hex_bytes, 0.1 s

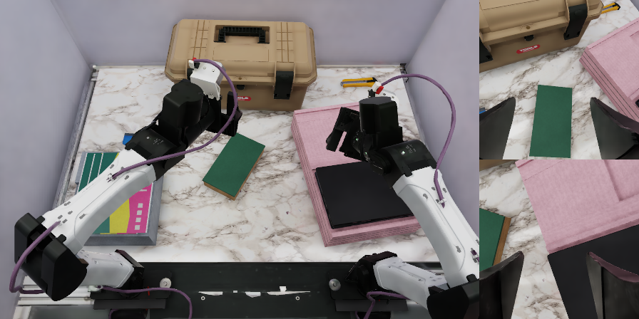R 259 724 453, -2 67 74, 96 22 -18, 74. L -41 658 509, 44 32 84, 90 -13 -42, 82. Camera 960, 0 87 49, 100 0 0

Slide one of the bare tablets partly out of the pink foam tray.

7F992583A7CF7767E847B7778E188875780F9731E5
